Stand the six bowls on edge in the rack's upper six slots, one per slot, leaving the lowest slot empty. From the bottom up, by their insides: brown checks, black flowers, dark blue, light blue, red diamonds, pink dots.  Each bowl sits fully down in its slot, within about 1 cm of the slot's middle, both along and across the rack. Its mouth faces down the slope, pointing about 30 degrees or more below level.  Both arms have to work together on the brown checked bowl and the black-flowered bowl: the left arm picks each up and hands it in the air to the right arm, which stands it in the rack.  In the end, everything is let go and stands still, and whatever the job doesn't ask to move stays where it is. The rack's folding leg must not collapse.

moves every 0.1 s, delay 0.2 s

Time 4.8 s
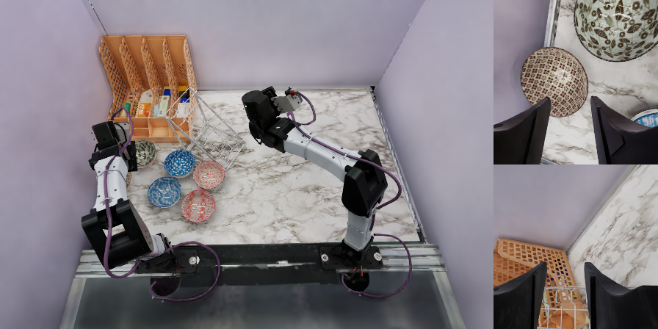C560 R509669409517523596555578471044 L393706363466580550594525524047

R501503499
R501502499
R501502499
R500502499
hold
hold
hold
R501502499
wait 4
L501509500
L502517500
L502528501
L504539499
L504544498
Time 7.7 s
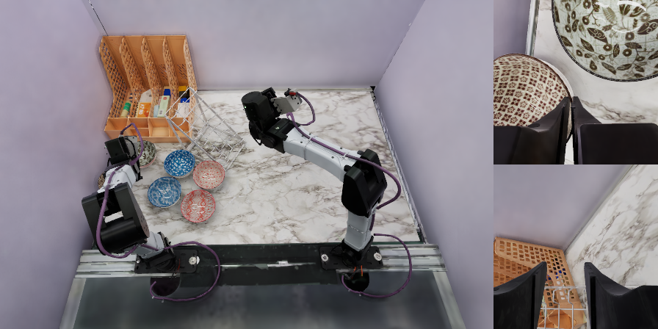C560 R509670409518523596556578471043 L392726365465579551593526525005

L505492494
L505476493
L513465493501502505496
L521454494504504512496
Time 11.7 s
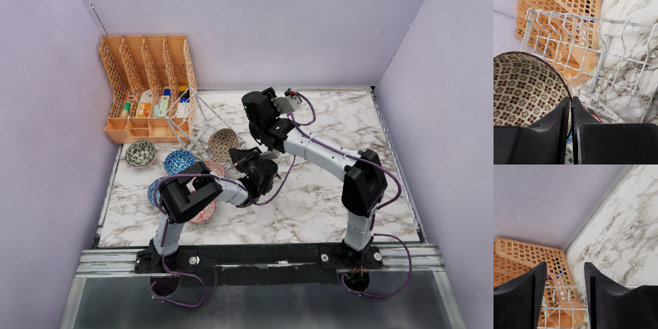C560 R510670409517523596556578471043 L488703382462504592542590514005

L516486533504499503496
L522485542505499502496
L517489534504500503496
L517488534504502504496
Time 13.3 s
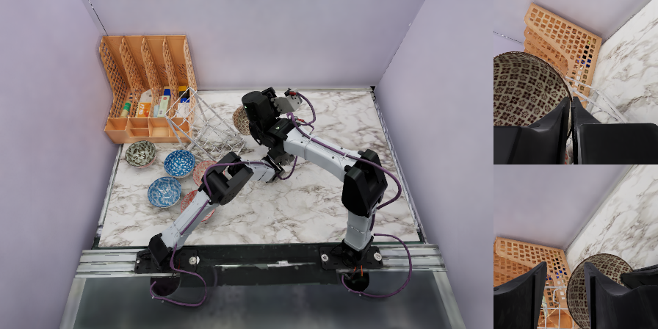C560 R510670409517523596556578471043 L507703411458490590537589527005

L511484517504505505496
L509483514503504504496
L507482512503504504496
L506482510503504504496
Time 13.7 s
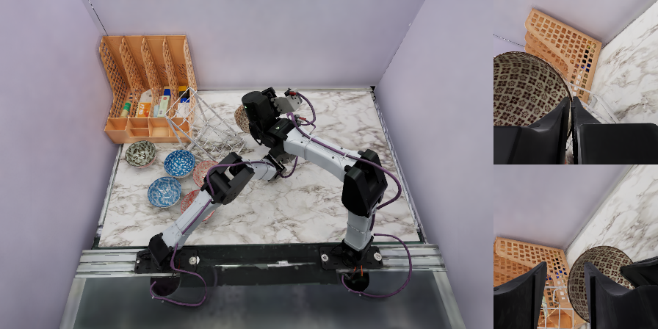C560 R510670409517523596556578471043 L508703414458489590537589528005

L506483509503504504496
L506483509503505503496
L505484509503505503496
L505485508503504503496
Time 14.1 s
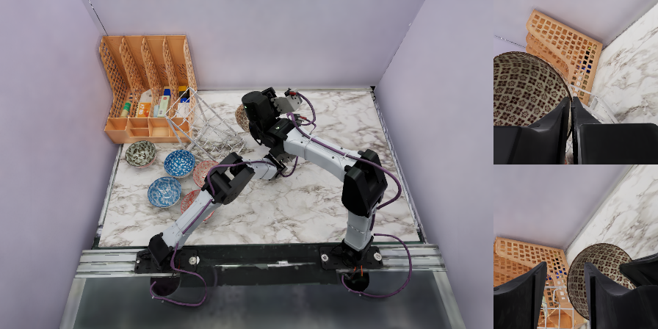C560 R510670409517523596556578471043 L509702415458488590536589528005

L504486506502503502496
L503489503
L502496500
hold
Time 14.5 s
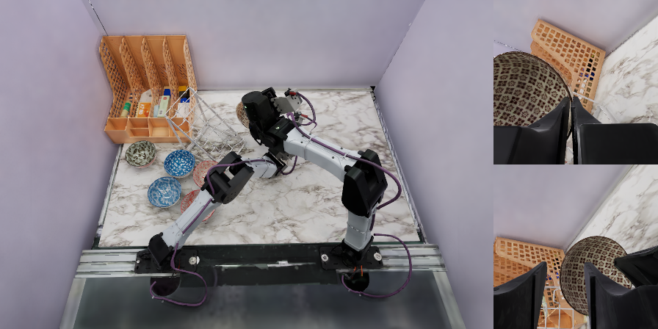C560 R510670409517523596556578471043 L509699417461485591535589529005

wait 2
R490506508500499500500
R483511514
R477514519499498500500
R478514518
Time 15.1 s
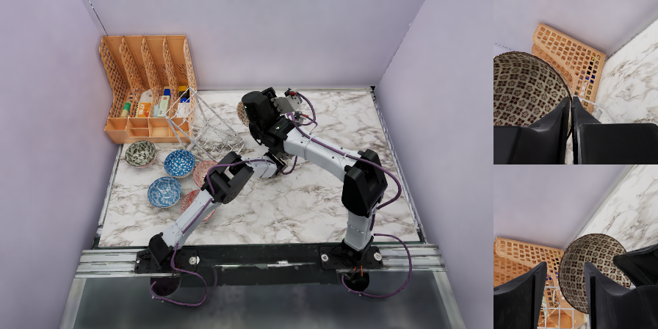C560 R510670409517523596556578471043 L510698417463485591535589529005

R480516517
R483513515
R483509515 L499497499
R483510515 L500497499
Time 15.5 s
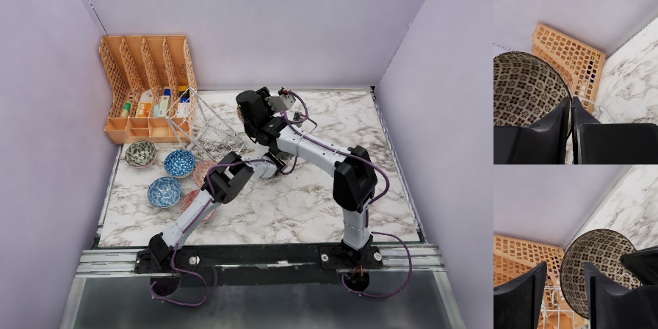C560 R505674413516524596556577471043 L510699417463485592534590528005

R485512513 L500496499
R487511512 L500496499
R487511511 L499496499
R489509510 L499497500
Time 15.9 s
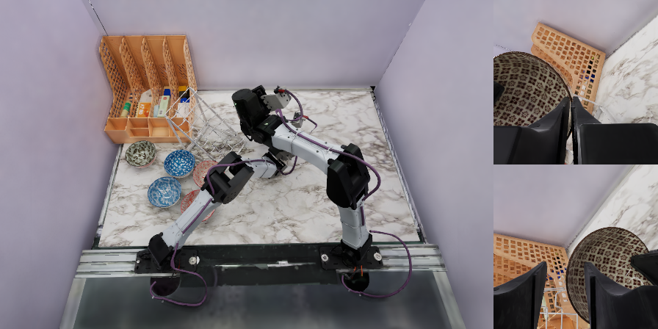C560 R502675416516524596556578471043 L510699417463485592533590528005

R492507507 L499498500
R496505504
R496504503
R496505503
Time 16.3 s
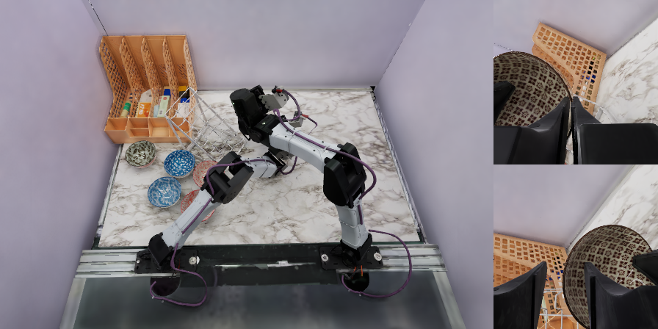C560 R501676417516524596556578471043 L510698417463485592534590529005

R496505503
R496505503
R496505503
R496505503
R496505503
R496504503
R497504503
R497502502
R499499502
R499495501
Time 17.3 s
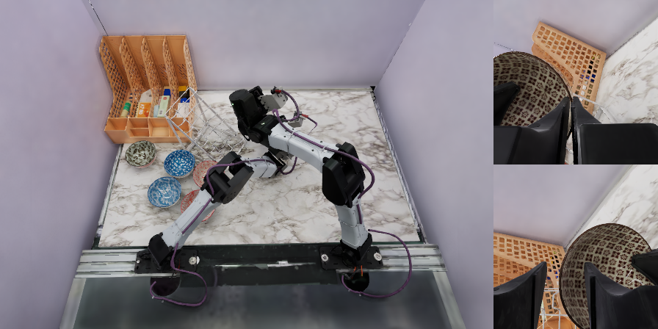C560 R500677417516525596557577471043 L510698417462485591534589529005

R500495501
R500497500
hold
hold
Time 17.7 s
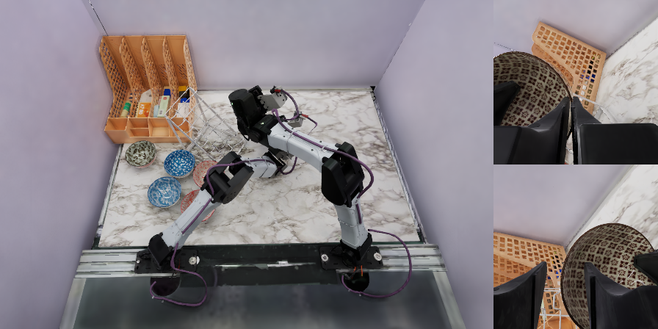C560 R500677417516524596557577471043 L510698417462485591534589529005

hold
R500500500500500500460
R500501499500500500460
R500501500500500500470 L500500500500500500540
R500500499500501501492 L501500500500500500540
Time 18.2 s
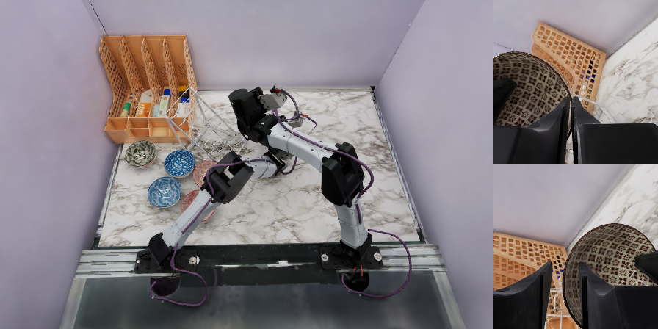C560 R500677418515524596557577471020 L510698417462485591534589529005

R500499499500501501493 L501500500500500500535
R500499499500501501493
R500497499
R500497500
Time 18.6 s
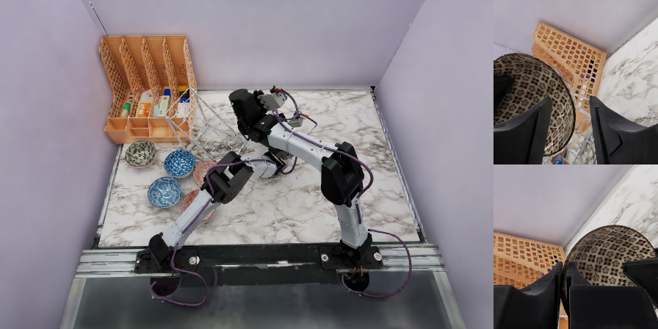C560 R500678418516525596557577471008 L510698417462485591534590529044

R500496500
R500495500 L508497493
R500495500 L515495485
R500495500 L523491476
